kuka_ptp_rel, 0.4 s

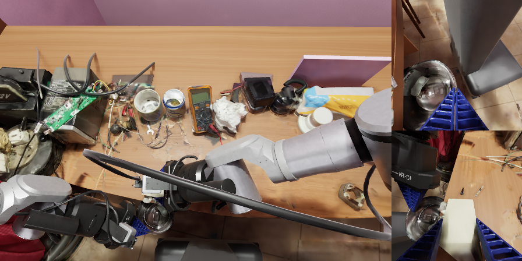R joints -65 -20 109 -86 -23 14 -57, 188 135 34, -5 70 -72, 100 7 0, 56. L joints -35 56 -104 -80 -14 -24 73, 69 168 -27, -23 -67 -70, -93 38 -5, 4. Camera 133 4 703, 32 4 -95, 3 -100 -3

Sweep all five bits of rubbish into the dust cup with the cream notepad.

R: PTP_REL {A1 3.32, A2 -0.05, A3 -1.76, A4 -2.76, A5 3.10, A6 4.15, A7 -0.39}
R: GRIP(45.6)
L: GRIP(0.0)
